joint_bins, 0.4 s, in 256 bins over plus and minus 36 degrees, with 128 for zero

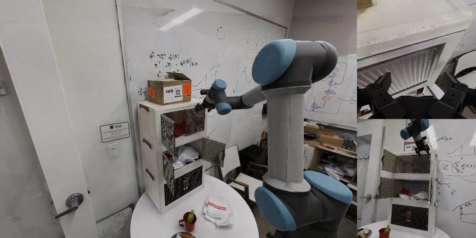R joints -200 -77 105 -163 -87 -3, 700 -97 754, 68 -19 -71, -27 -96 0, 85. Camera -73 581 1016, 82 -49 -30, -52 -85 -1

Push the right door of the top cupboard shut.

129 129 126 129 127 129 255
